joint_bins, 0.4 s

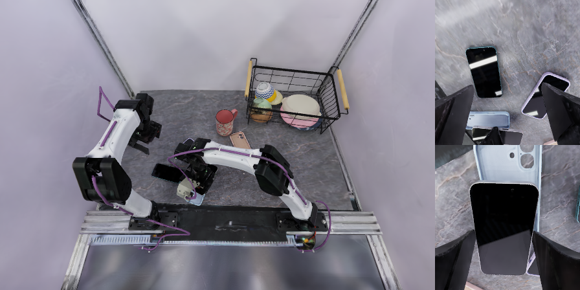R joints 65 129 110 -69 -16 -87, 165 104 61, -26 14 -96, 45 89 1, 71. L joints -1 91 81 -73 -20 -71, 294 325 159, 10 34 -94, 95 -33 -2, 84. Camera -111 14 854, 50 3 -87, 1 -100 -3

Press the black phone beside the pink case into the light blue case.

130 130 127 131 127 124 93 128 128 128 128 128 128 255
